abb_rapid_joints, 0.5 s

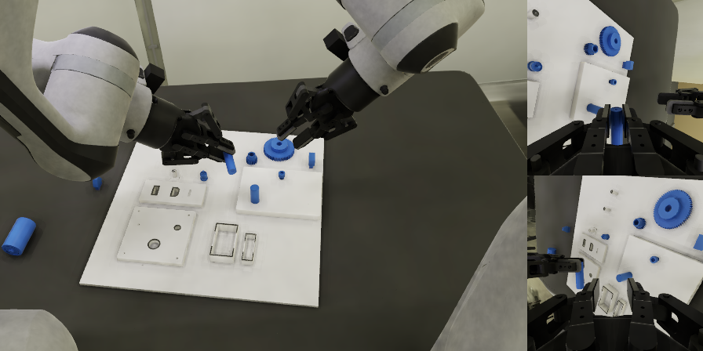R joints 45 -1 -47 -147 60 129 -96, 430 -136 150, 4 68 -73, 7 -74 -67, 33. L joints 4 9 -22 -143 -83 138 7, 434 -13 128, 6 -76 -65, 2 -65 76, 14. Camera -151 5 702, 67 -10 -74, -15 -99 0
T_ROB_R: MoveAbsJ [45.4,-0.8,-46.5,-147.1,59.8,129.2,-96.4], vmax, fine, tool0;
T_ROB_R: g_MoveTo 32.7;
T_ROB_L: MoveAbsJ [3.9,8.5,-21.8,-142.9,-83.4,137.6,6.9], vmax, fine, tool0;
T_ROB_L: g_MoveTo 13.6;

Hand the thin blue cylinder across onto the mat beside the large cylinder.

T_ROB_R: MoveAbsJ [47.6,-7.1,-40.8,-153.6,57.2,152.5,-87.8], vmax, fine, tool0;
T_ROB_R: g_MoveTo 32.5;
T_ROB_L: MoveAbsJ [5.2,1.4,-18.5,-147.8,-62.5,141.9,-3.4], vmax, fine, tool0;
T_ROB_L: g_MoveTo 0.0;
